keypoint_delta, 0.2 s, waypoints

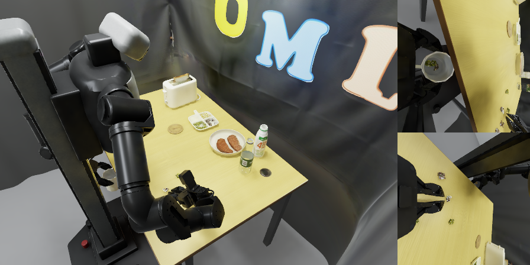R -125 935 673, -62 55 56, 67 0 75, 11. L -463 1047 848, 69 71 15, 21 -1 -98, 80. Camera 962, 0 65 76, 100 0 0

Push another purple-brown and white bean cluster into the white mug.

R491512507504499504498499497 L500500500491500541509500460
